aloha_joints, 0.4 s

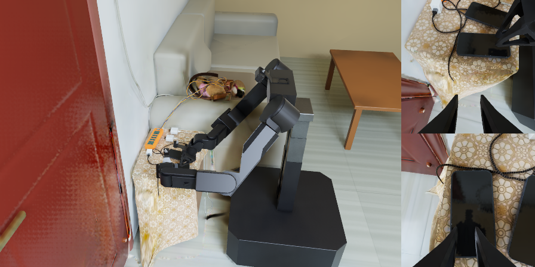R joints -37 -1 71 -78 -31 -60 61, 462 70 50, 54 9 -84, 14 -99 -2, 23. L joints 40 -30 -22 55 35 -79 -44, 503 217 104, 16 -68 -72, -98 -22 -1, 28. Camera 162 1500 1239, 11 -82 -56, -99 -14 0
[0.706, -0.525, -0.380, 0.961, 0.609, -1.372, -0.775, 0.28, -0.640, -0.017, 1.231, -1.369, -0.542, -1.050, 1.057, 0.23]

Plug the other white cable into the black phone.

[0.715, -0.551, -0.456, 0.975, 0.615, -1.331, -0.706, 0.28, -0.673, 0.003, 1.253, -1.409, -0.517, -1.067, 1.102, 0.24]
